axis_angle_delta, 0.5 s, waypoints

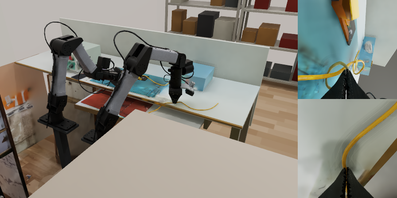R 404 -306 60, -1 -1 -100, -90 -44 1, 4. L 466 37 94, 82 -45 -36, 32 -16 93, 2. Camera -669 -777 724, 75 44 -49, 51 -86 0

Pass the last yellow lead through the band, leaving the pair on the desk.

right position: -3.1 0.6 0.9; rotation: 0.84 -0.35 0.41 0.9; gripper: 0.0
left position: 0.0 0.0 0.0; rotation: -0.80 0.01 -0.60 0.2; gripper: 0.0
